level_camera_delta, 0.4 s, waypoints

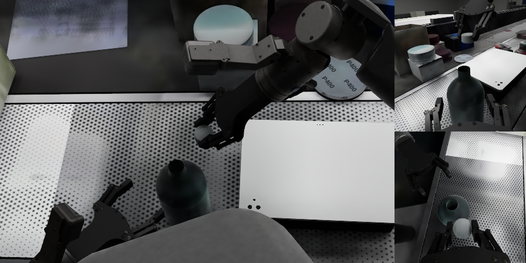R -54 698 429, -70 71 -11, -15 0 99, 30. L -162 772 352, 71 9 70, 70 1 -71, 71. Camera 948, -8 85 52, 100 9 0

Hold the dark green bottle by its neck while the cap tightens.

R487517502500458500470 L543512537501500499501
